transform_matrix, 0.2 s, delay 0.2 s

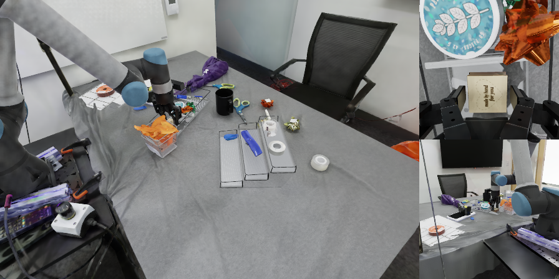R 535 9 36, 0 0 -100, 39 -92 0, 56. Camera 264 -727 611, 40 62 -67, 81 -58 -6
matrix: 0.921 0.390 0.002 0.535 0.390 -0.921 -0.004 0.009 0.000 0.004 -1.000 0.036; gripper: 0.056

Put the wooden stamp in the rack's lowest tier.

matrix: 0.921 0.390 0.001 0.535 0.390 -0.921 -0.004 0.009 0.000 0.004 -1.000 0.035; gripper: 0.016
